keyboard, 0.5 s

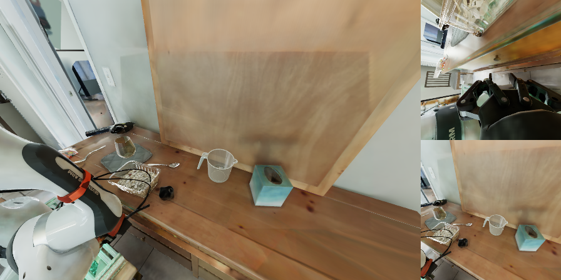R -399 598 267, -35 63 70, 67 69 -28, 52. Camera 536, 3 57 82, 100 -5 0

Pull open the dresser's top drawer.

> a21 f39 w34 i1 e1 j1 x1
